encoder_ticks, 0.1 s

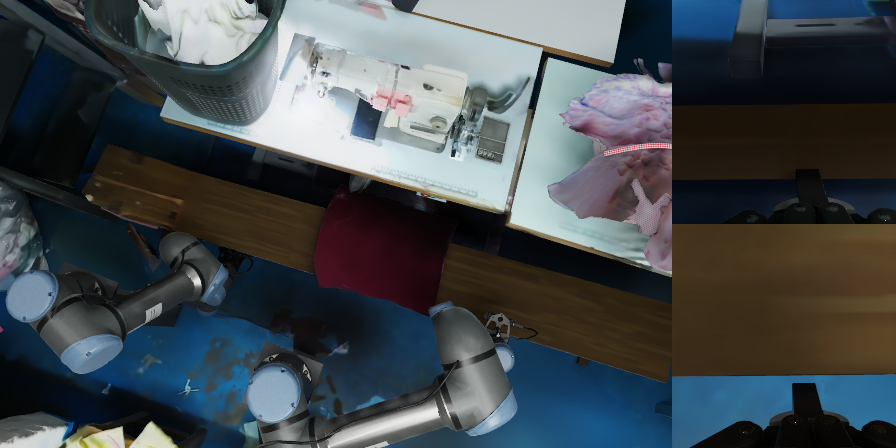R joints -139 -166 -95 3 100 -54, 337 -824 412, 26 -5 -96, 7 -100 7, 0. L joints -113 -232 -51 66 113 -18, 377 94 145, 82 7 -57, 9 -100 0, 0. Camera 170 -370 2155, 19 7 -98, 36 -93 0
462,154,969,2084,3182,1434,0,761,-593,1466,2794,3335,1849,0

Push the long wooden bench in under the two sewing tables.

463,153,971,2083,3182,1435,0,752,-592,1472,2787,3343,1843,0
